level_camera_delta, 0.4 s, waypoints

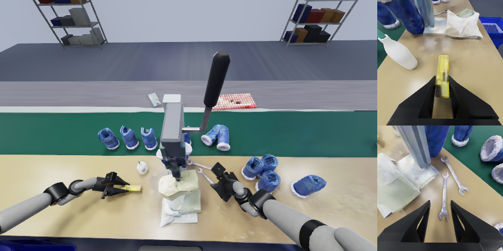R 111 666 234, -47 76 45, 69 0 72, 44. L -303 706 225, 82 58 4, 5 0 -100, 26. Camera 739, -1 76 65, 100 2 0

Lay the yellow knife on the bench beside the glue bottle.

R499512508500504500502 L501512502500501500474
